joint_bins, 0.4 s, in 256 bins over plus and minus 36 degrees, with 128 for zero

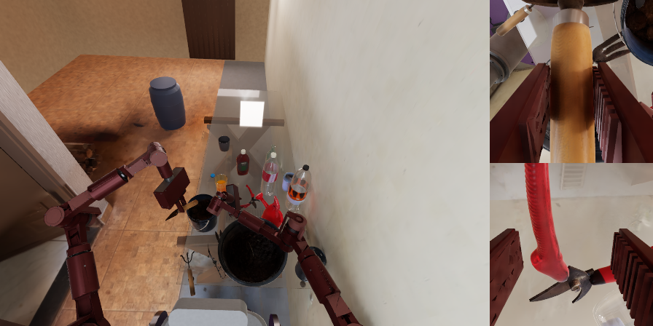R joints -14 107 11 -43 -140 -92 142, 681 -52 42, 41 -30 -86, 91 16 38, 45. L joints -26 67 -1 -75 -130 103 -136, 470 191 321, -22 -22 -95, 95 -26 -16, 20. Camera -41 -58 1160, 68 -1 -73, 2 -100 3

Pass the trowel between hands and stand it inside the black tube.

130 128 129 123 129 123 129 124 128 128 128 128 128 128 128 21
